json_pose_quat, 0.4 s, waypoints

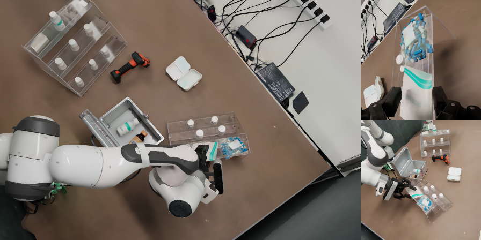R 541 -355 190, 59 33 -74, -35 -72 -60, 48. Camera 299 -515 1493, 18 25 -95, 82 -58 0
{"arm": {"position": [0.541, -0.355, 0.190], "rotation": [0.259, -0.893, 0.268, -0.251], "gripper": 0.048}}

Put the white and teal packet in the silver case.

{"arm": {"position": [0.541, -0.339, 0.200], "rotation": [0.293, -0.879, 0.276, -0.256]}}
